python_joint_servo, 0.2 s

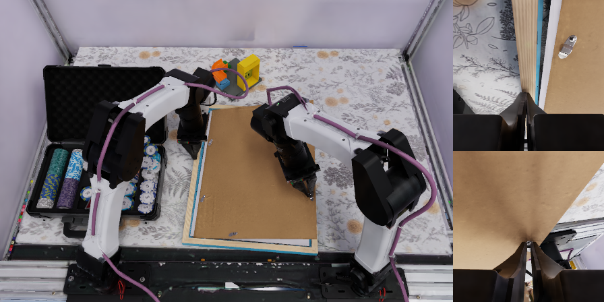R joints 37 104 79 -81 13 26, 199 -179 100, -7 -35 -94, 25 -91 32, 7. L joints -27 127 100 -64 3 -22, 339 111 33, -2 -5 -100, -10 -99 5, 0. Camera -186 -5 929, 51 3 -86, 2 -100 -2
right.servo_j([0.650, 1.821, 1.381, -1.420, 0.233, 0.456])
right.gripper.move(0.007)
left.servo_j([-0.466, 2.211, 1.753, -1.125, 0.054, -0.375])
left.gripper.move(0.000)

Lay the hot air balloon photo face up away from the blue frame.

right.servo_j([0.608, 1.744, 1.244, -1.220, 0.148, 0.415])
right.gripper.move(0.000)
left.servo_j([-0.468, 2.229, 1.752, -1.120, 0.042, -0.378])
